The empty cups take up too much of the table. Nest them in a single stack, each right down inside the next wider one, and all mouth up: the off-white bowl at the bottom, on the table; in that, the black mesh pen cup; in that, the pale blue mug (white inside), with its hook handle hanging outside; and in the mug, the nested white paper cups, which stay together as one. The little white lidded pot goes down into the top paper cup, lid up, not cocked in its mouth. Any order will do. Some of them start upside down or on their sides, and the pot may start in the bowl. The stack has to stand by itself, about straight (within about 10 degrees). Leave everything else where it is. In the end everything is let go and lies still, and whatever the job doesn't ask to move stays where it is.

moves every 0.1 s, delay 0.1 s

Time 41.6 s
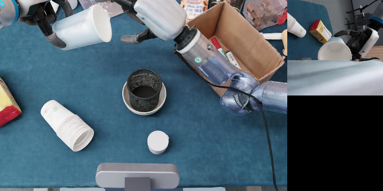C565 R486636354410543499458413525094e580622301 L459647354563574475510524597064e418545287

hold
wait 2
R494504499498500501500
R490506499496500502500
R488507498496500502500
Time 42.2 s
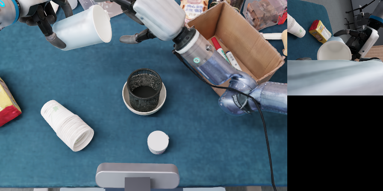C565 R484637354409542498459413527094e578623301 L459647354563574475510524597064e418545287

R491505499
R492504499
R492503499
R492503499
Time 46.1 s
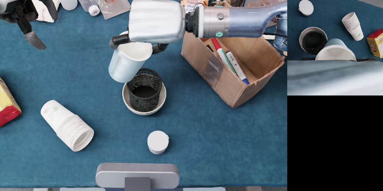C565 R498650346472596492405471485074e581583307 L450645354563574475510524597084e409547281

R505506497504495490490
R505505497503496492490
R506507497503496490490
R505506498504496490490
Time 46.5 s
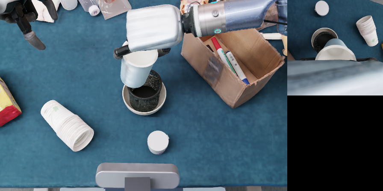C565 R500653344487599495404486477074e578577307 L449645354563574475510524597084e409547281

R504504498503497493490
R503505499502498495490
R503506499502498495490
R503507499502498495490
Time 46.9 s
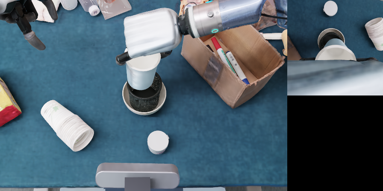C565 R502655344496600498404495473074e575574307 L449645354563574475510524597084e409547281

R503506499502498496490
R502503500
hold
hold
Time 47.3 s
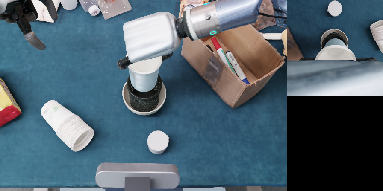C565 R502657343499600500404499472074e574574307 L449645354563574475510524597084e409547281

hold
R501510501501501499490
R501520501502501499490
R501530500
R500533499
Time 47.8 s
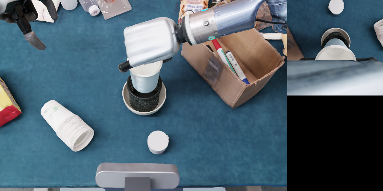C565 R503664344500600502404500472074e574577308 L449645354563574475510524597085e409547281

R500522500
R500518500
R500518502
R500519499
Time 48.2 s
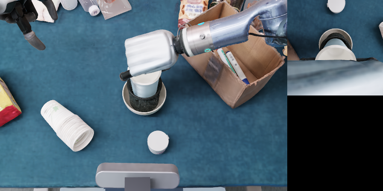C565 R503672344500600502404500472074e574583310 L449645354563574475510524597085e409547281

R500515500
R500509500
R500507500
R500508500
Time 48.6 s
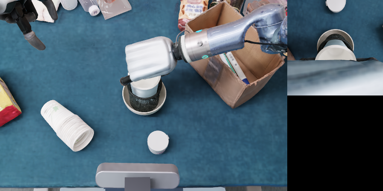C565 R502677344500600502404500473074e573588311 L449645354563574475510524597085e409547281

R501509499
R501508499
R500507500
R500507500
